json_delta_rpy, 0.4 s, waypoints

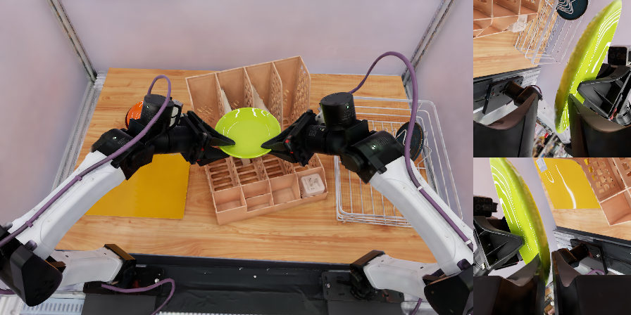R 241 -58 305, 48 68 -55, -33 -44 -84, 7. L 242 42 293, 44 -72 -54, 39 -39 84, 27. Camera -189 -7 953, 52 3 -85, 3 -100 -2

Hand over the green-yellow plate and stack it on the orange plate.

{"right": {"position": {"x": 0.4, "y": -0.7, "z": -0.7}, "rotation": {"roll": -0.3, "pitch": 0.0, "yaw": -0.1}, "grip": 0.00}, "left": {"position": {"x": 0.3, "y": 0.4, "z": 0.5}, "rotation": {"roll": 0.1, "pitch": -0.1, "yaw": 0.2}, "grip": 0.00}}
